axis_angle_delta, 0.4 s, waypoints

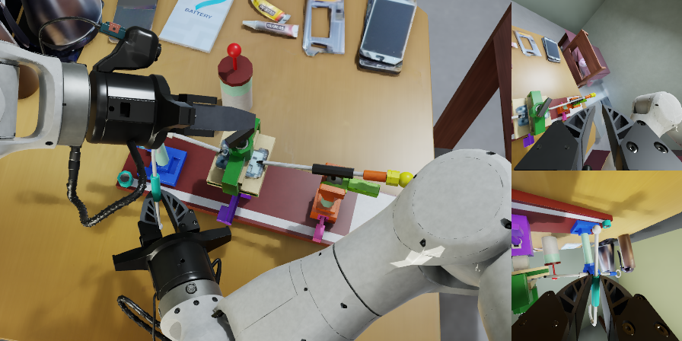R 343 203 149, 85 45 -27, -41 89 19, 11. L 373 86 324, 25 -87 -43, -42 -50 76, 21. Camera 92 42 834, 40 4 -91, 11 -99 0

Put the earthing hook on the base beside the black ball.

right position: 4.9 8.0 -1.1; rotation: -0.29 -0.66 -0.69 8.4; gripper: 0.0
left position: 0.0 0.0 0.0; rotation: 0.00 0.99 -0.16 0.1; gripper: 2.1
